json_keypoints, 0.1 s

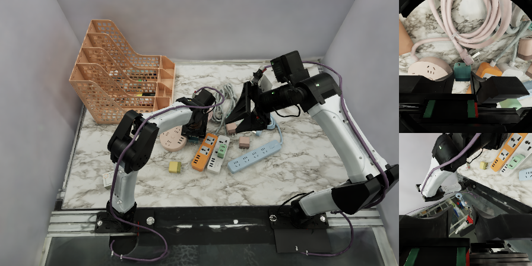R 204 -63 333, 9 79 -61, -7 -60 -80, 49. L 332 58 29, 32 -5 -95, -17 -99 -1, 41. Camera -180 46 948, 50 -1 -87, -2 -100 0
{"right": {"points": [192.5, -157.3, 405.4, 206.1, -41.7, 360.2, 201.3, -83.3, 305.2]}, "left": {"points": [293.3, 64.3, 142.6, 326.4, 28.2, 28.8, 336.9, 88.5, 29.2]}}

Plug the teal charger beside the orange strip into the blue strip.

{"right": {"points": [192.4, -157.4, 405.3, 206.1, -41.3, 360.7, 201.4, -83.7, 304.6]}, "left": {"points": [292.8, 73.4, 218.5, 325.1, 39.8, 107.5, 332.2, 58.4, 105.7]}}
